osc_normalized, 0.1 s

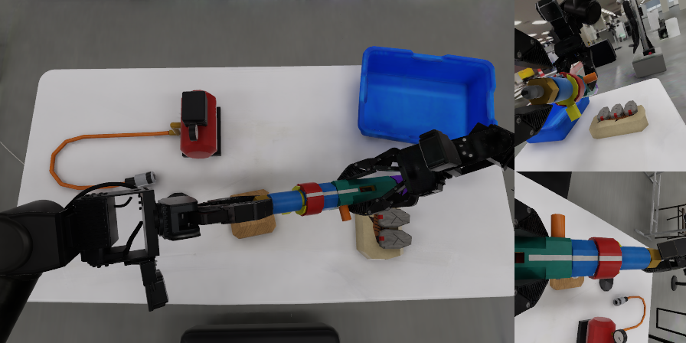R 438 -163 202, -16 78 -61, 98 19 0, 46. L 405 -2 271, 19 -92 -35, 29 39 -87, 43. Camera 302 -1 849, 27 1 -96, 0 -100 -1

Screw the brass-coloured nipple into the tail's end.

[0.000, 0.000, 0.000, 0.000, 0.000, 0.000, 0.33, -0.002, -0.003, 0.005, -0.020, 0.080, 0.026, 0.20]
